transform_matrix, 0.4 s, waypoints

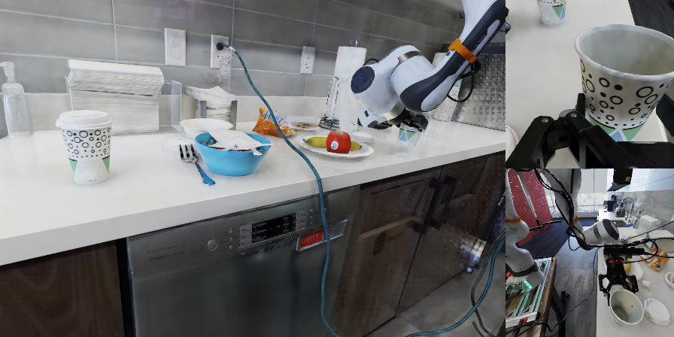R 435 -344 82, -24 -88 -41, -97 25 4, 70. Camera 254 735 247, 56 -75 -35, -78 -62 9
matrix: -0.070 -0.967 -0.245 0.435 -0.406 0.252 -0.878 -0.344 0.911 0.038 -0.411 0.082; gripper: 0.070

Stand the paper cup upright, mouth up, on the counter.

matrix: -0.095 -0.964 -0.247 0.445 -0.332 0.264 -0.906 -0.356 0.939 -0.004 -0.345 0.083
